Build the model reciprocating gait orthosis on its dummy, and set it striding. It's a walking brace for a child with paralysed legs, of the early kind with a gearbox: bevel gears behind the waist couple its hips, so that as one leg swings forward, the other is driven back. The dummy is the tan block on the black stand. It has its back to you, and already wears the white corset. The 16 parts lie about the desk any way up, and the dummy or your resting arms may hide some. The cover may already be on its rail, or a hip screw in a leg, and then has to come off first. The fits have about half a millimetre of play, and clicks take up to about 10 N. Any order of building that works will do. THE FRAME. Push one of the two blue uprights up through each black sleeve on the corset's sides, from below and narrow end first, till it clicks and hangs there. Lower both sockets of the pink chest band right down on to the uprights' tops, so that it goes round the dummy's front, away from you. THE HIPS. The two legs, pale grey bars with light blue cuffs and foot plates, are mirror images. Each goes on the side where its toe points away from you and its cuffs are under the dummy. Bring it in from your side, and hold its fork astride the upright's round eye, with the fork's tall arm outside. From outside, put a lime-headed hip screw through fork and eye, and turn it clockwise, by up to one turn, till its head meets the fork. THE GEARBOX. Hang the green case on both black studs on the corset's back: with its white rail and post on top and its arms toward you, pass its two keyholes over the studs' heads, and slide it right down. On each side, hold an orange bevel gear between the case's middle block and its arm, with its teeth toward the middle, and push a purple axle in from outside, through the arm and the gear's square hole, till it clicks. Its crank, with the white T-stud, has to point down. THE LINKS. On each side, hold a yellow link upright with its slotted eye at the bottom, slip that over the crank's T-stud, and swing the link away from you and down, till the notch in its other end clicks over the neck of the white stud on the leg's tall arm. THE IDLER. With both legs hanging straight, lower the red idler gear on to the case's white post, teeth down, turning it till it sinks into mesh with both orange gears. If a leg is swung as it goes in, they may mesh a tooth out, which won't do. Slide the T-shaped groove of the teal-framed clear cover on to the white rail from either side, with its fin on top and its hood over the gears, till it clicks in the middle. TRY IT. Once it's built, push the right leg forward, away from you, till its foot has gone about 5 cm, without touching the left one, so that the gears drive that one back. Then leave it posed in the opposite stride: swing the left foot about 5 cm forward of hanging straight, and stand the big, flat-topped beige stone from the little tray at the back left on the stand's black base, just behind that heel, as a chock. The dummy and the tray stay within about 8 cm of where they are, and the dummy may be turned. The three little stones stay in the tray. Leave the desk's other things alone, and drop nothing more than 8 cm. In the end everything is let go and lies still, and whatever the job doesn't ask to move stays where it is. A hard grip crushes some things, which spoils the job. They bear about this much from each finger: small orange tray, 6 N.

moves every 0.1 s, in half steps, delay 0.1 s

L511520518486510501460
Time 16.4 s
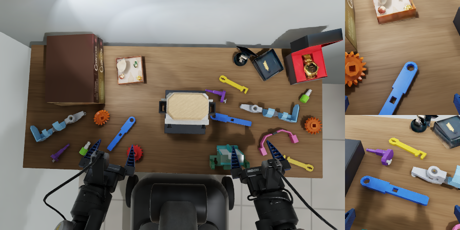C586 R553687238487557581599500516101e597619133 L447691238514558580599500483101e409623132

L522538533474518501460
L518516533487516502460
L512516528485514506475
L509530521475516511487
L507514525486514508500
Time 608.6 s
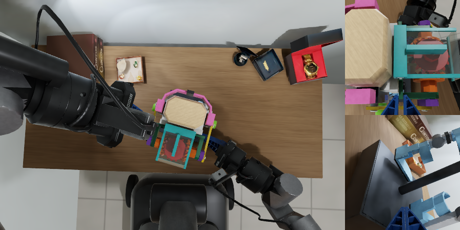C586 R516696245422526557511416553000e594639156 L484629253562577484473501404005e398601225

R511494481
R512494484500500500540
R512496486500500500540
R511496488500500500528
R510496490500500500508
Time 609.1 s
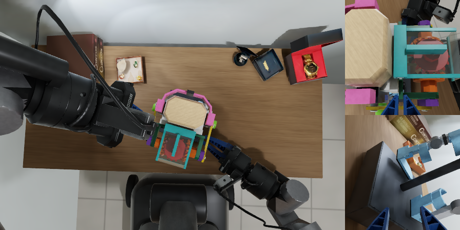C586 R519694241422526557511416553039e595636152 L484629253562577484473501404005e398601225

R509496492
R508496491
R507496492
R507498492
R507498492
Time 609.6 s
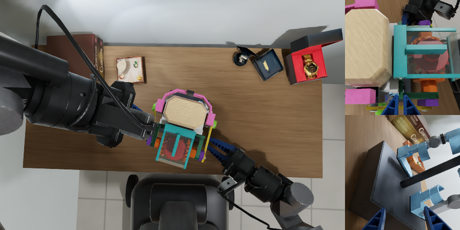C586 R521694240422526557511416553039e596635151 L484629253562577484473501404005e398601225

R507498492
R507496492
R507496492
R507496492
R507498492
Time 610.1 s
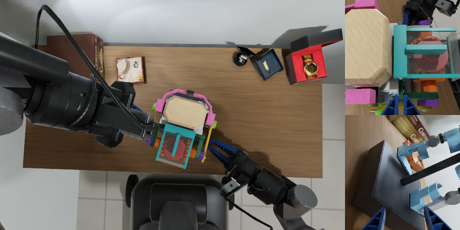C586 R523693238422526557511416553039e597633149 L484629253562577484473501404005e398601225

R507498492
R507498492
R503498495
hold
hold
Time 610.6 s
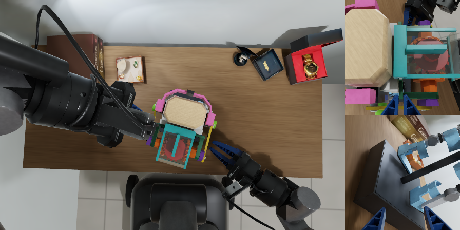C586 R524693237422526557511416553039e597633148 L484629253562577484473501404005e398601225

hold
L498496508493484501540
L497492514486470501540
L496490516486466501531
L496492516486466501512
L496494516486466501500
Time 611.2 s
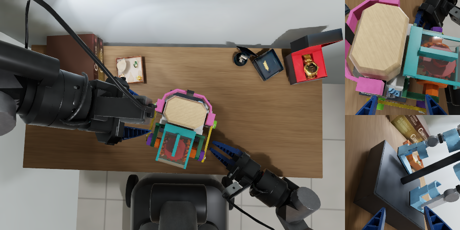C586 R524693237422526557511416553039e597633148 L483627256565576491497490401049e396599223

L497494517486464501500
L498494515484466500500
L497496514484466500500
L497496514484466500500
L497498514484466500500
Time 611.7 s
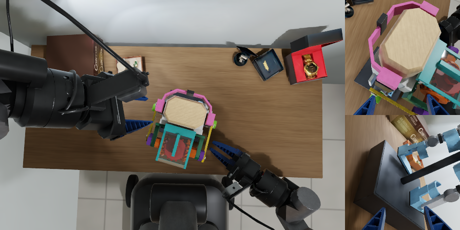C586 R524693237422526557511416553039e597632148 L482625260566575501529475408049e393597221

L497500514482466499500
L497500514482466499500
L497502514483466497500
L497502514483468497500
L497504514483468497500
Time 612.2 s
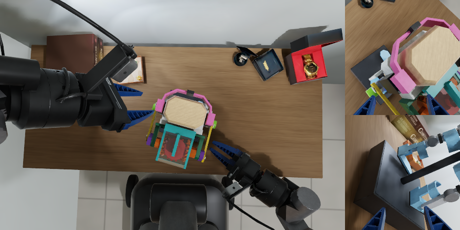C586 R524693237422526557511416553039e597632148 L481625264566575509556460427049e391594219

L498504515483466497500
L498504512483466497500
L498506512483468497500
L498506512482468495500
L498508512482466495500
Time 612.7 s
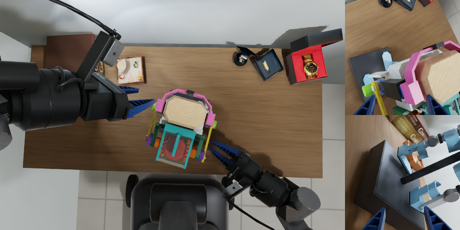C586 R524693237422526557511416553039e597632148 L481626267564575518573448456049e389593217

L496510511482466495500
L496510511484468496500
L495510513482468495500
L498510512482468495500
L496514511482466495500
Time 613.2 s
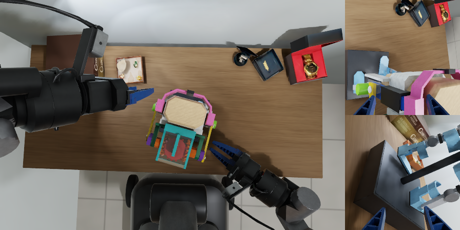C586 R524693237422526557511416553039e597632148 L479628271561575525579439490049e388592215

L496514511485466494500
L496514511485468494500
L496516511483468493500e499512497
L496516511484466491500e498512496
L497516510484468491500
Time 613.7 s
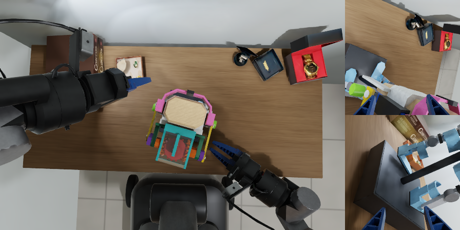C586 R524693237422526557511416553039e597632148 L478631274557575533572435525049e387592214

L497518510484468491500
L494520510484466491500
L494522510485468489500
L494522510487468490500
L492524509485466489500
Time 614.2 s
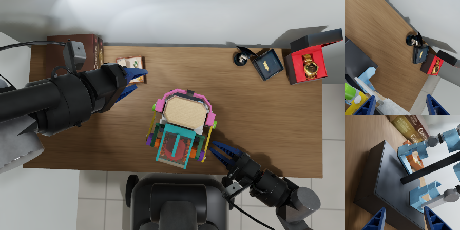C586 R524693237422526557511416553039e597632148 L477635278552576540553435554049e387594213

L495524509485468489500
L494528510485468489500
L495528509488468489500
L493528508488468489500
L493530508486468488500
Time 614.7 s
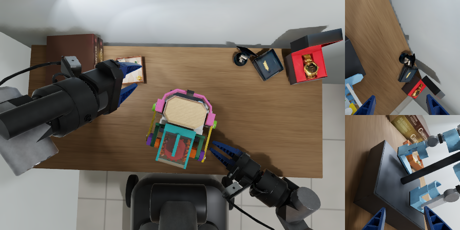C586 R524693237422526557511416553039e597632148 L474641281546576547525439575049e387597212

L492532509486466488500
L491532508488466489500
L492534507489468487500
L491536508489468487500e509544492
L489538507489466487500e511548493
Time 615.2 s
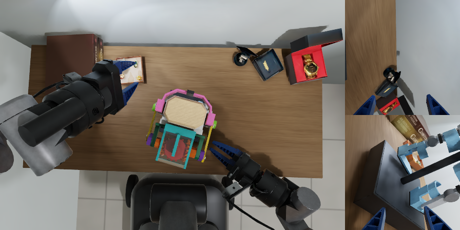C586 R524693237422526557511416553039e597632148 L471649285539576552492446584049e388604211

L491534508490466485500
L489536507490468485500
L488538509491466483500
L485540510493466484500
L485542510493466484500
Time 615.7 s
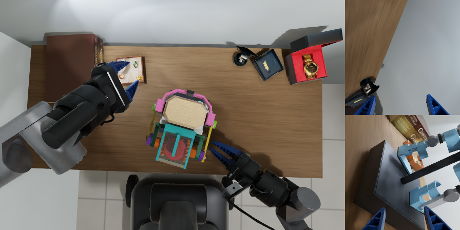C586 R524693237422526557511416553039e597632148 L468658288532575558459456580049e391615208

L483544509493466484500
L483544509493466484500
L483546509493466484500
L482546511494466483500e529556473
L481548510495464484500e532558468
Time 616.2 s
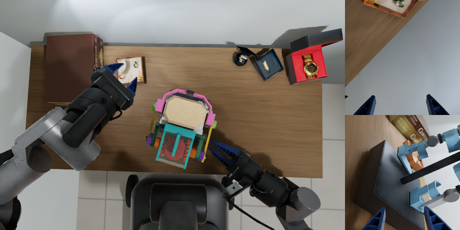C586 R524693237422526557511416553039e597632148 L463669292523574563430468564049e396626204

L479550509496464482500
L479552509496466482500
L476552509496466482500
L479552509496466482500
L476554509498466483500
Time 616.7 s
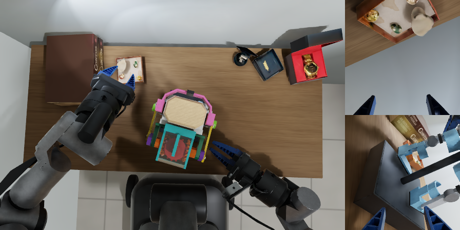C586 R524693237422526557511416553039e597632148 L456682295513573567409483537049e404638196

L479550509500468484500e547542467
L481544505499472486500e543536469
L485536506501478487500
L488530505501484489500
L490524501500486491500
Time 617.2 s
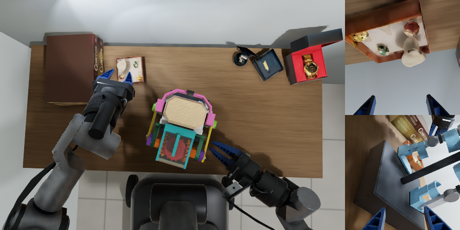C586 R524693237422526557511416553039e597632148 L451692297506571570401494515049e413646191

L492518502499488493500
L494514503500492496500
L496512502500494496500
L497512501500494496500
L497510501501494498500
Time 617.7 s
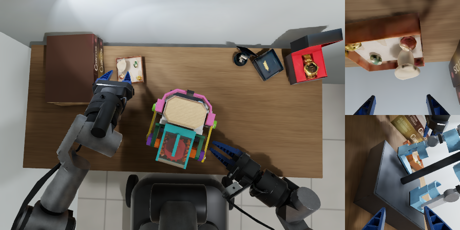C586 R524693237422526557511416553039e597632148 L449695298504571570400498508049e416648189

L497510501499494497500
L497510501500494496500
L499506502
hold
hold
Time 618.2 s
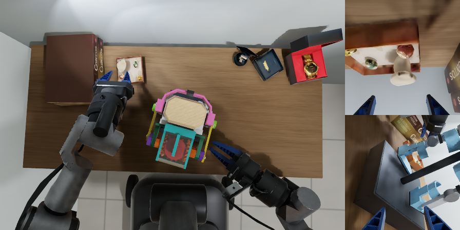C586 R524693237422526557511416553039e597632148 L448697298503571570400499504049e417649189

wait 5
L499512511
L498522520
L499518518
L501514514
L502512513501502498500
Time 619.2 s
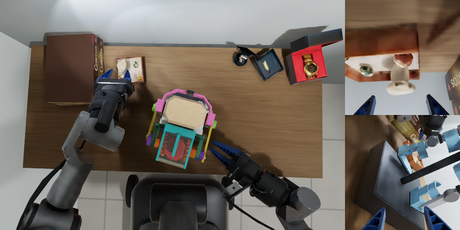C586 R524693237422526557511416553039e597632148 L447701302502571571400500503049e419649191

L503510511
L501508510
L503506506
L503506506
L503506506
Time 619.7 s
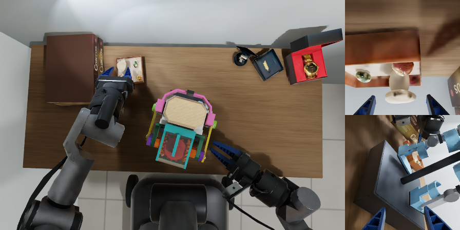C586 R524693237422526557511416553039e597632148 L447703304503571571400501504049e419649193

L504506509
L505504507
L502502504
hold
L504500500500500500468
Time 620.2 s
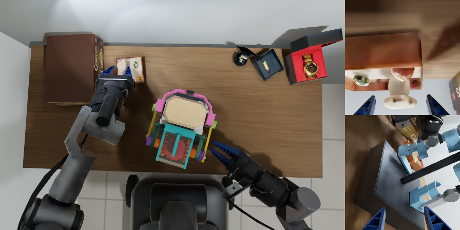C586 R524693237422526557511416553039e597632148 L447705305503571571400501504049e420649194

L504500500500500500468
L502500501500500500481
L500500500500500500493
L500500500500500500493
L500500500500500500493
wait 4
L500472500
L500444500
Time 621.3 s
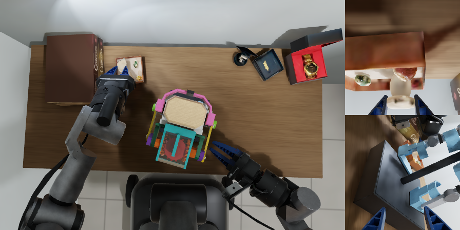C586 R524693237422526557511416553039e597632148 L448703305503571570400501504025e418648193

L503442486501514503490
L506458469499526506490
L505478450495530509490
L509482443494532506490
L513486436495534504490e452474468
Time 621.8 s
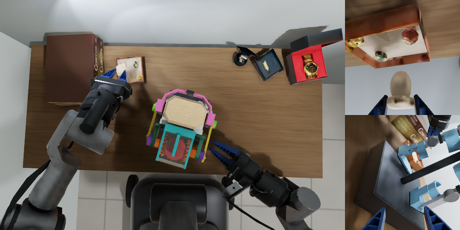C586 R524693237422526557511416553039e597632148 L451693296516573566403498525025e408643191

L517484434495534504490e455474465
L509490459497518501490
L509492464499518502490
L520490445499526502504
L516492452497520501500
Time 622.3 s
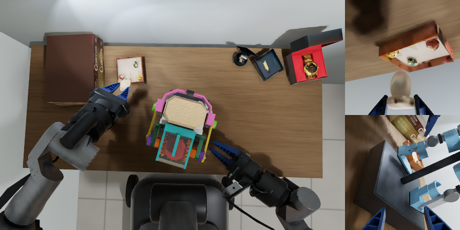C586 R524693237422526557511416553039e597632148 L455690282529575559412496548025e398636185

L519496451498520499490
L526494441500526500490
L524498442498522499490
L527498444498522499490e486486476
L532498440499524497504e490488473
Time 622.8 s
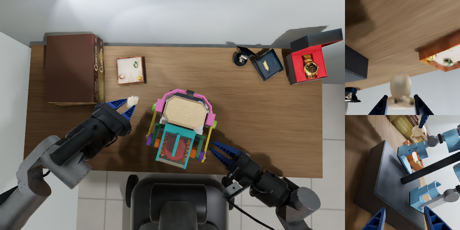C586 R524693237422526557511416553039e597632148 L462689268541576551424497565025e392630180

L533498443500522496500
L534504444502522497490
L542506443500522496490
L539508448499520497490
L524504470501512498490
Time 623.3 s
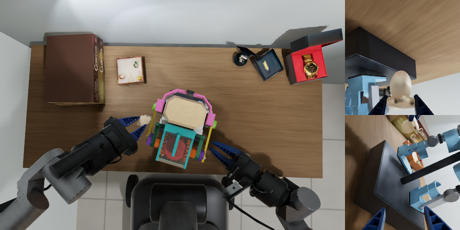C586 R524693237422526557511416553039e597632148 L472690254553574542439499579025e390627176

L524506479501510498504
L528510484502512497500
L528510486500510496490
L522508490499508497490
L518504492501508498490
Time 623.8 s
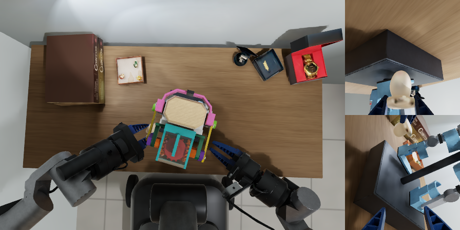C586 R524693237422526557511416553039e597632148 L478692249558572537446500584025e390628176

L515502494501506498504
L512502495
L511502497501504498490e506510497
L511504497
L508504498501502498490
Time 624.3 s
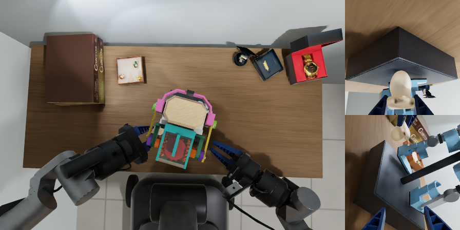C586 R524693237422526557511416553039e597632148 L481693248561571535450500587025e391629177

L507502495501504498504
L505502496
L502500501500500500490
hold
hold
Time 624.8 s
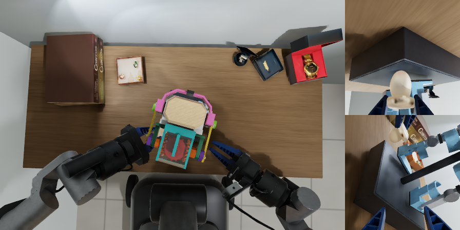C586 R524693237422526557511416553039e597632148 L482693247562571534451500587025e392630177

L499500502502500501504
L514504503
L530508503500500500490
L531506511
L521504519
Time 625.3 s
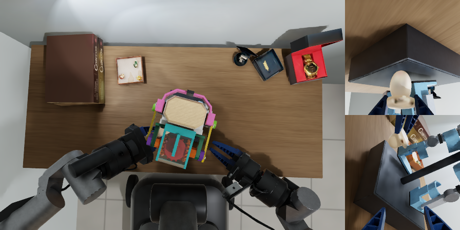C586 R524693237422526557511416553039e597632148 L486694248561571534452500587025e395633179

L513502526500500500504
L510502527
L508500527500500500490
L509500526
L507500525
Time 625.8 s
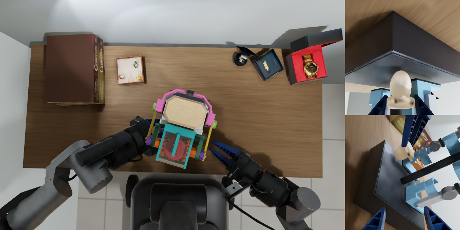C586 R524693237422526557511416553039e597632148 L489695255561571534451500587025e398636184

L508500523502500501504
L506500522
L506498522500500500490
L506500522
L507500520500500500504e513510510
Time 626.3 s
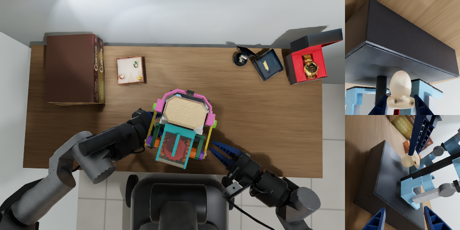C586 R524693237422526557511416553039e597632148 L490695260561571534451500587025e400637188

L506500517e512510507
L504498518501500498490
L502498513
L501498510
L503498511502500501504
